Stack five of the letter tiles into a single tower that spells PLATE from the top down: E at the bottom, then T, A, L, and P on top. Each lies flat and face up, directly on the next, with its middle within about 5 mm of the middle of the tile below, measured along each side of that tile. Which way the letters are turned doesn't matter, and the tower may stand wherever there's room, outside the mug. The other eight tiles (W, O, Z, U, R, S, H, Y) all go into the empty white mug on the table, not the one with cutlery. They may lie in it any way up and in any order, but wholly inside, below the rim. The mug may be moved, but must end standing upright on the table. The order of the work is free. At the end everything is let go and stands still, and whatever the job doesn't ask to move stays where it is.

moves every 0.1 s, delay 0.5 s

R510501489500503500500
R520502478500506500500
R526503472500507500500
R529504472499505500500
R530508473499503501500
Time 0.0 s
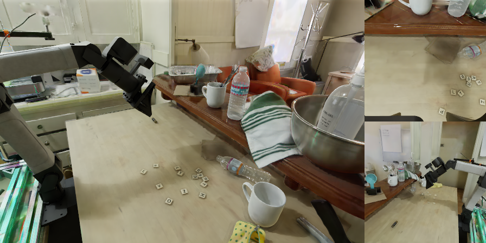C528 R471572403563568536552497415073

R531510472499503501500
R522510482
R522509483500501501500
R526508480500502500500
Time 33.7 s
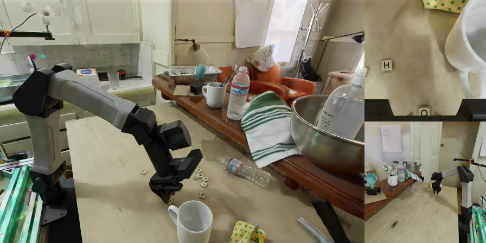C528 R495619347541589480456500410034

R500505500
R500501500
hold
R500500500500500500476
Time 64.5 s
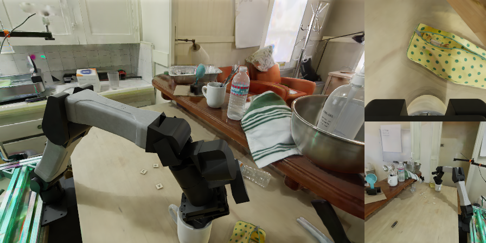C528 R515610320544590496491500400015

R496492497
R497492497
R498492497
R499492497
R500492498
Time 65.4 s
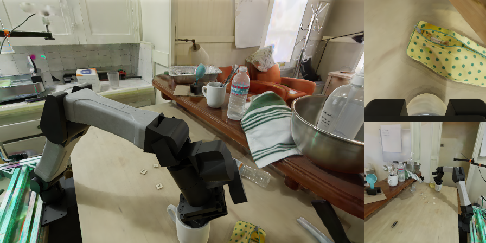C528 R514610320544590496492500400015

R501498500
hold
hold
R501498500
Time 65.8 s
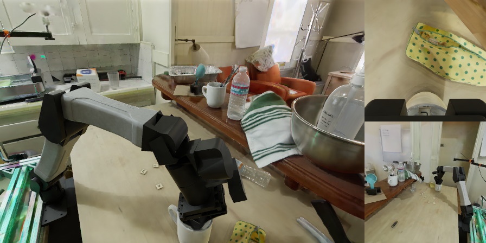C528 R514609320545589496492500400015

R501498500
R501498500
R501498500
R501498500
R501498500
R501498500499500500514
R501498500499500500508
R501498499
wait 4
R501488500499500497500
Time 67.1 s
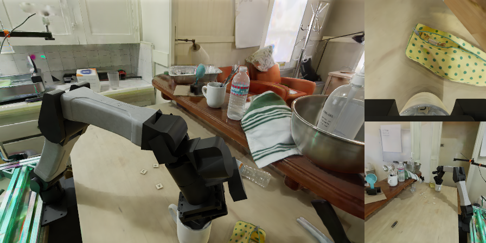C528 R514608319545589495492499400020

R500475500498500494500
R505461498498501492500
R509452496497501491500
R510451502498495493500
R507457511499489496500
R507480524500483501500
R510506534502478505500
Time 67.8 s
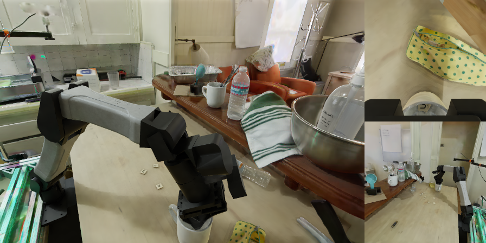C528 R514603319547588495492498400020

R512536544503474510513
R513550547504473512513
R509545533504480511505
R507543530503480510500
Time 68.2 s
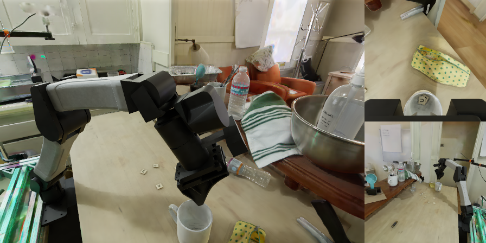C528 R514580320557582493496495400020

R508544530503479509500
R510544536502475508500
R511547541502473508500
R511548539502473508500
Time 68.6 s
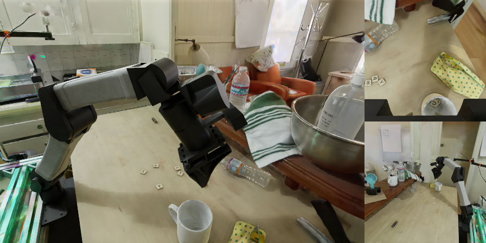C528 R516583333553585507520496402034

R510547536501473507500
R508549536501474507500
R507551537500474508500
R508554537500477508500
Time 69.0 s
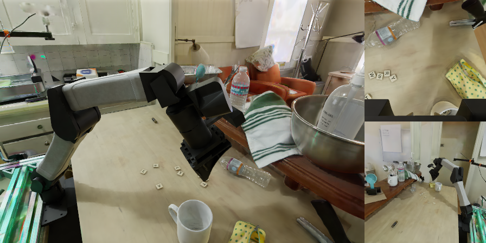C528 R518586342549586517539495408033

R509556534500481508500
R507553529500486507500
R504546521500490507500
R501545515500494508500
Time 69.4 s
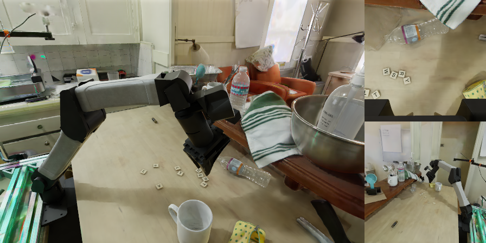C528 R520592352543586527561495421033

R501545512500496508500
R500546510500497508500
R498545510500498508500
R497543509500498508500
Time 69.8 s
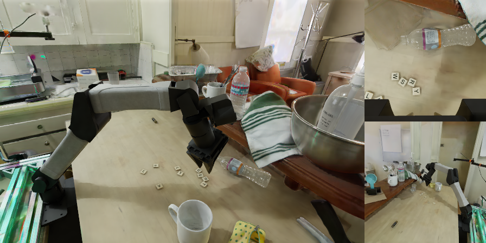C528 R522600361537587531572494431033

R496540509500498508500
R497537508500499508500
R497536508500499508500
R497536507500499507500
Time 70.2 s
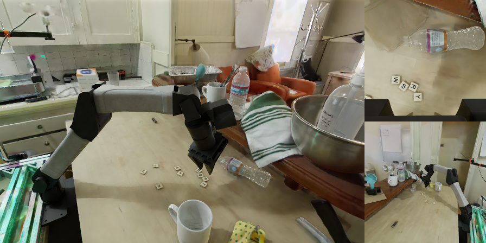C528 R524604362537587532573494432033

R497536506500499508500
R495534506500499508500
R495531505500499508500
R495532505500499508500
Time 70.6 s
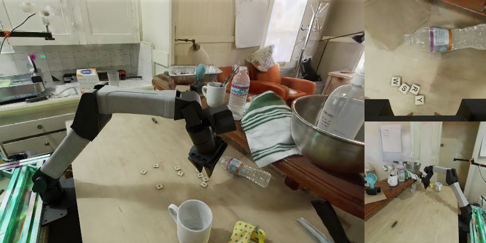C528 R524607364536588532574494433033

R495531505500499508500
R495528505500500507500
R497520503499500505500
R500508501
